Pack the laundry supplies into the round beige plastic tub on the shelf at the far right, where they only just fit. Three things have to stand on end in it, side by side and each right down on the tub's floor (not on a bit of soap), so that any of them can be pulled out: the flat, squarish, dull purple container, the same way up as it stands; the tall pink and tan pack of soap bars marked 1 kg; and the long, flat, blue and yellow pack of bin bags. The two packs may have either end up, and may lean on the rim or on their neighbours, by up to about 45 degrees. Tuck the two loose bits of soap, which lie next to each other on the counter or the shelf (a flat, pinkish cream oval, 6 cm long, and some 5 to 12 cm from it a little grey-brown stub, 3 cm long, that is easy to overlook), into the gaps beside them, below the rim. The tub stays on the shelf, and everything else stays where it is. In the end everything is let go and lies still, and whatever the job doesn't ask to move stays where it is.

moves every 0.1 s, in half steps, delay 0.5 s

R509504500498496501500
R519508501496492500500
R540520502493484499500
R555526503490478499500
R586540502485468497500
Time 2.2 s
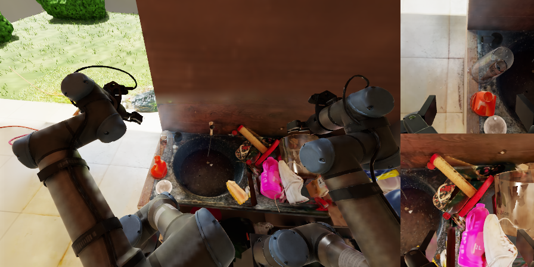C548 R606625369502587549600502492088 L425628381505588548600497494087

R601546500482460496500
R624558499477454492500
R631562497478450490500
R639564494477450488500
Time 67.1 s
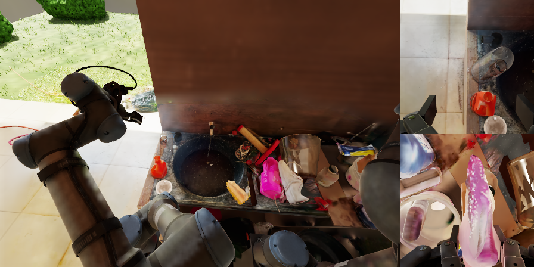C548 R712641353499598518418489556040 L425628381505588548600497494087

R607556531
R585548521
R569540516
R542524509
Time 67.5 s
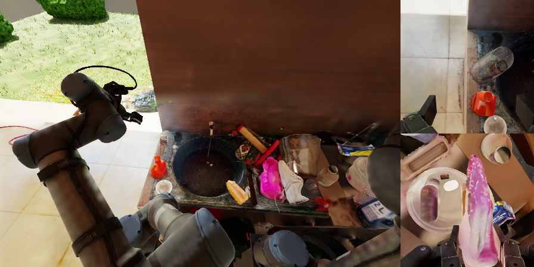C548 R735644365502598518429489570040 L425628381505588548600497494087

R528516505
R511506503
R505502502
hold
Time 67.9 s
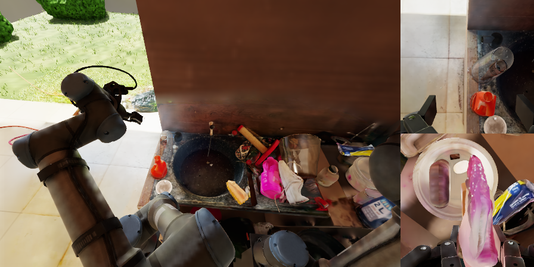C548 R753653370503598517431489572040 L425628381505588548600497494087

hold
hold
hold
R499504503
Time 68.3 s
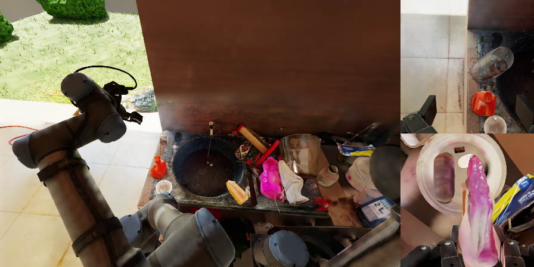C548 R758656371503598517431489572040 L425628381505588548600497494087

R498508501497500499490
R498526501
R498538501495498498490
R498560501
R497566499
R499578498
R499576498
R500578500
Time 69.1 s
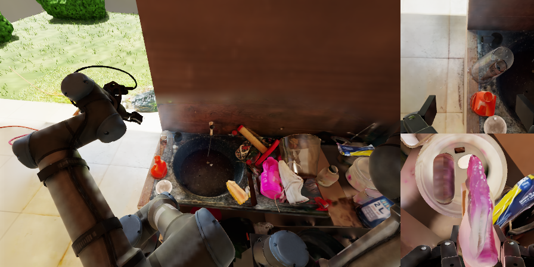C548 R758659371503599516431490572040 L425628381505588548600497494087

R499582498
R502574499
R499570498
R499556498
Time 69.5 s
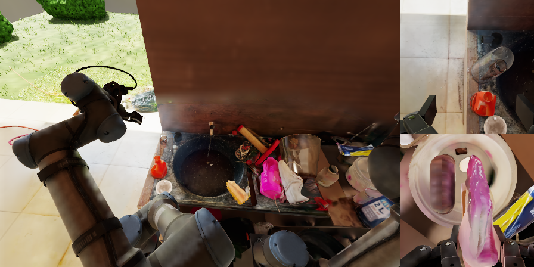C548 R758672371503599516430491571040 L425628381505588548600497494087

R499546498
R502532499
R502526499
R499522498
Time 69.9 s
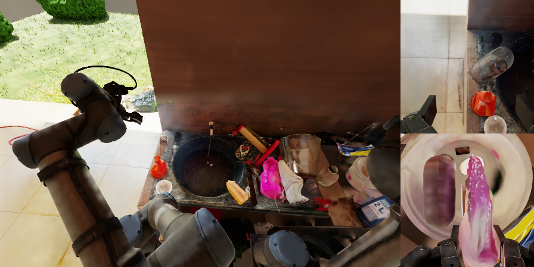C548 R758687371503599516430491571040 L425628381505588548600497494087

R498524497
R500500500500500500490
R500500500
hold
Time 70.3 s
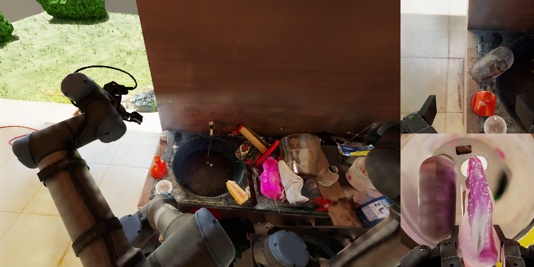C548 R758692372504599516430491571040 L425628381505588548600497494087

hold
hold
hold
R499500498500500500514
